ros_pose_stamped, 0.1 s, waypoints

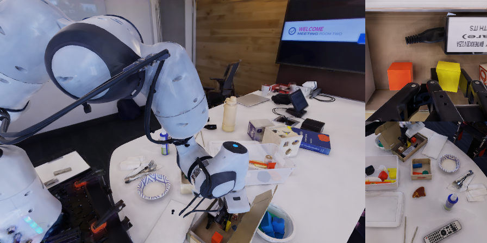R 504 -312 33, 0 -1 -100, 99 14 0, 32. Camera 122 -526 670, 58 68 -46, 76 -65 -1
pose: {position: {x: 0.5041, y: -0.3115, z: 0.0331}, orientation: {x: 0.656, y: 0.755, z: -0.004, w: 0.003}}
gripper: {position: 0.0324}

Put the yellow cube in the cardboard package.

pose: {position: {x: 0.5075, y: -0.3134, z: 0.0290}, orientation: {x: 0.652, y: 0.758, z: -0.002, w: -0.002}}
gripper: {position: 0.0009}
